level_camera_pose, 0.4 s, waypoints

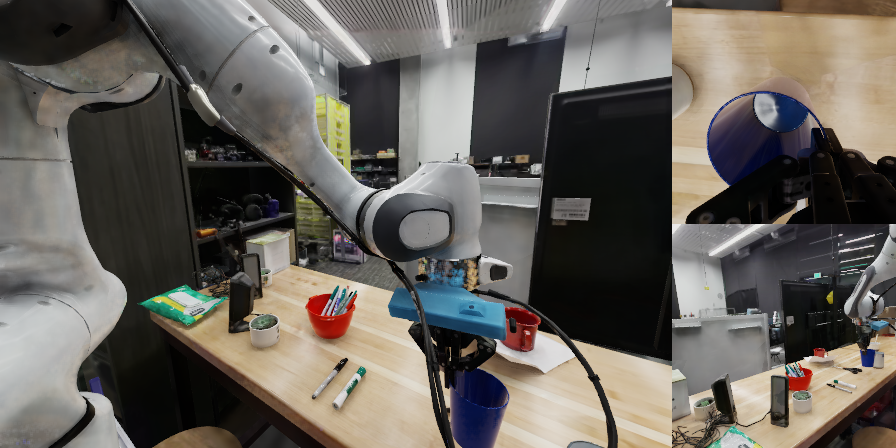R 179 339 375, 6 100 -6, -83 9 55, 4. Camera 473, 0 21 98, 100 2 0
R545585344506600494417509555004

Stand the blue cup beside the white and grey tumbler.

R547585329509599494417511555000
